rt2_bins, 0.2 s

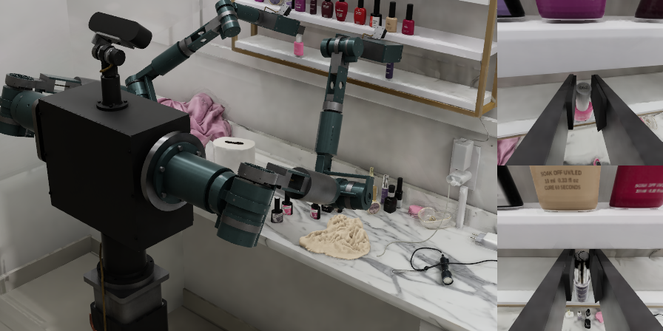R 803 -212 482, 98 0 -21, 0 -100 -1, 14. L 803 102 475, 92 -15 -36, -16 -99 0, 15. Base. Head 0 37. Camera -889 -1241 1061, 67 61 -43, 67 -74 0

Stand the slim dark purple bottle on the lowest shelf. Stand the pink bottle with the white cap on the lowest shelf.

0 129 128 128 128 128 128 255 130 128 128 128 128 128 255 128 128 128 128 128
